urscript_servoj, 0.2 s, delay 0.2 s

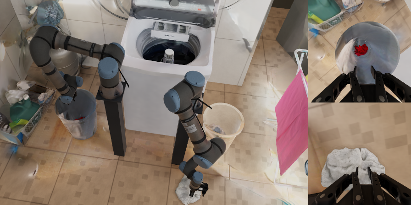R joints -217 -228 -57 15 90 -25, -274 -392 59, 0 0 -100, -98 21 0, 35. L joints -1 -169 -116 12 89 38, 142 649 452, 2 -6 -100, 77 -63 5, 50. Camera -1080 -152 2264, 59 7 -80, 15 -99 3
servoj([-3.7841, -3.9839, -0.9999, 0.2679, 1.5724, -0.4386]) # right
rq_move(153) # right
servoj([-0.0126, -2.9440, -2.0261, 0.2007, 1.5504, 0.6710]) # left
rq_move(109) # left

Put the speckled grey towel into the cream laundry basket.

servoj([-3.7885, -3.9908, -0.9846, 0.2573, 1.5742, -0.4401]) # right
rq_move(110) # left
